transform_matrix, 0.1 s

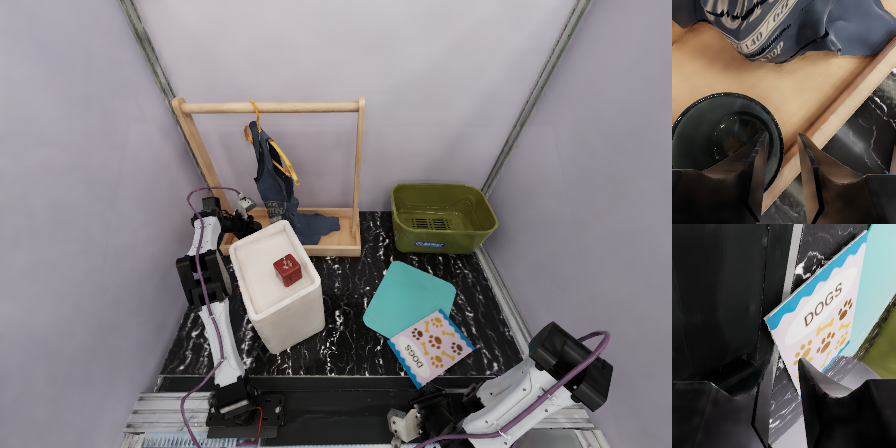R 35 -187 48, 65 21 -73, 71 16 69, 22. L 564 372 105, 53 -64 -55, -73 -68 8, 25. Camera -115 55 869, 69 0 -73, -1 -100 -1
right matrix: -0.261 0.710 0.654 0.035 0.964 0.163 0.209 -0.187 0.042 0.685 -0.727 0.048; gripper: 0.022
left matrix: 0.427 -0.733 0.530 0.564 -0.362 -0.675 -0.643 0.372 0.829 0.082 -0.553 0.105; gripper: 0.025

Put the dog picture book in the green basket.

right matrix: -0.400 0.655 0.641 0.040 0.916 0.285 0.281 -0.202 0.001 0.700 -0.715 0.044; gripper: 0.023
left matrix: 0.344 -0.732 0.588 0.558 -0.357 -0.681 -0.640 0.392 0.869 0.011 -0.496 0.171; gripper: 0.026
